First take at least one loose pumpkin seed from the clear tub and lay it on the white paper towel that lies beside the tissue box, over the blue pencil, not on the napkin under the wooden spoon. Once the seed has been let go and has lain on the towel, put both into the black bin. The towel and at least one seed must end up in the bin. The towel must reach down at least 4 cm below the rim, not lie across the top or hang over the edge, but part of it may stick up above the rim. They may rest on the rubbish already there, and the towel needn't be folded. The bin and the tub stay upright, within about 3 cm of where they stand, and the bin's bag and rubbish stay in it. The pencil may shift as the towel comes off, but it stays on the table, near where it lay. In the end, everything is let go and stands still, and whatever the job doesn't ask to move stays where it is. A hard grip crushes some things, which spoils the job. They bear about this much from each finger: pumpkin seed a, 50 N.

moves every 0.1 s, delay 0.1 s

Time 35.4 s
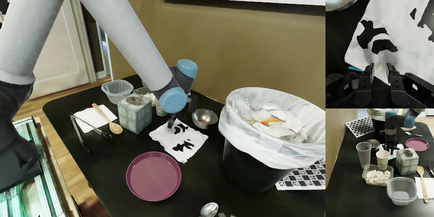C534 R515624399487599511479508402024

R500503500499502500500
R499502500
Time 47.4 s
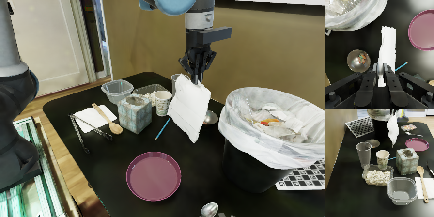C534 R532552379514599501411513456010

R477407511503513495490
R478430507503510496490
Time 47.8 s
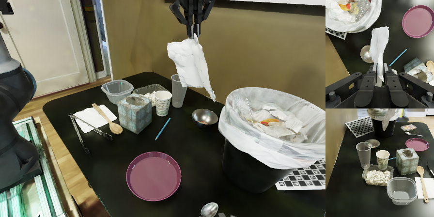C534 R524520382520598503407520470010

R498494502
hold
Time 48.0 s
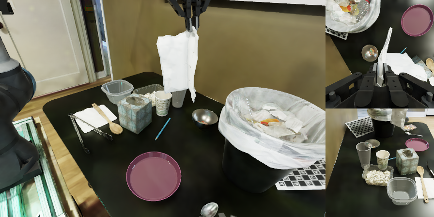C534 R523517382520598503406520472010

hold
hold
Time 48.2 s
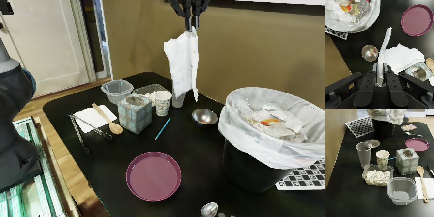C534 R523517383520598503406520472010

hold
R508502499500501500490
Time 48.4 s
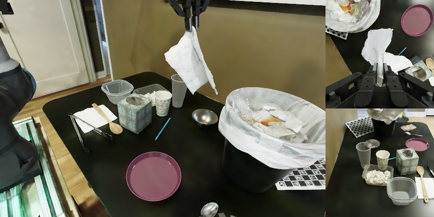C534 R523517383520598503406520472010

R528508494500505500490
R557518486500510501490
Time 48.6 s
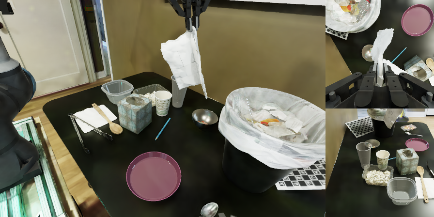C534 R524518382520598503406520473010

R584532477500516501490
R602547467500519502490
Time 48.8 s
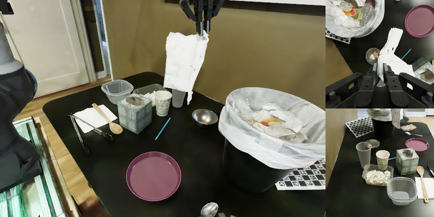C534 R535521380520598502404520479010

R611562457500522502490
R613575447500523502490
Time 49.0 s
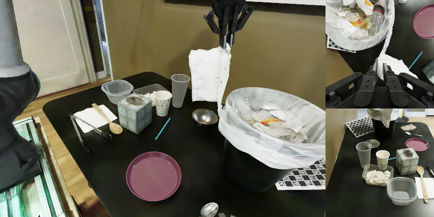C534 R554529374519598499402519491010

R606584441500523501490
R593588439500522501490
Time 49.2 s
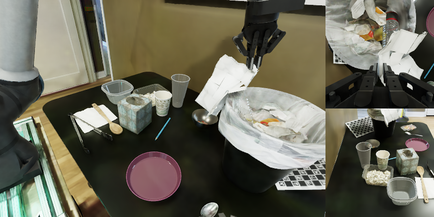C534 R574542365518598497402518505010

R574583443500519501490
R554569452500515502490
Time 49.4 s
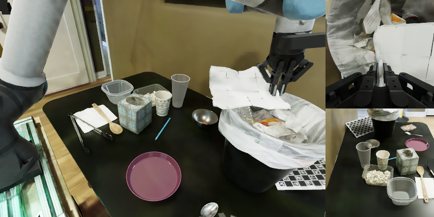C534 R590557355517598494403518518010

R533547468500509501490
R515524484500505501490
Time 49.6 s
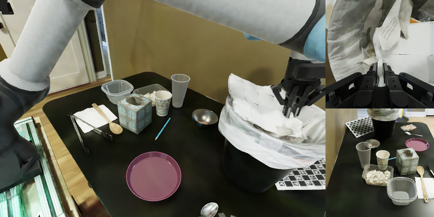C534 R599568347516598493405517526010

R504510495
R501505497
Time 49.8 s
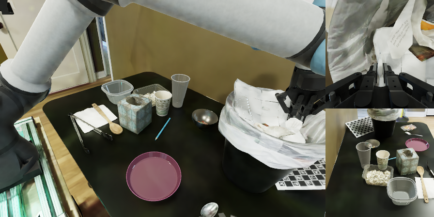C534 R602571345516598493406517529010

R500505498
R500505498
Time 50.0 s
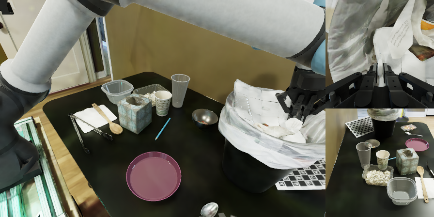C534 R602571345516598493406517529010

R500505498
R500504498
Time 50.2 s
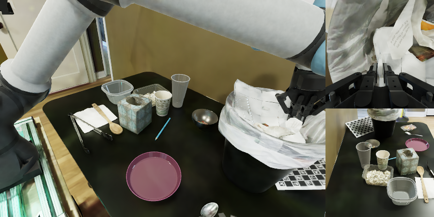C534 R602572345516598492406517529010

R500502499
hold
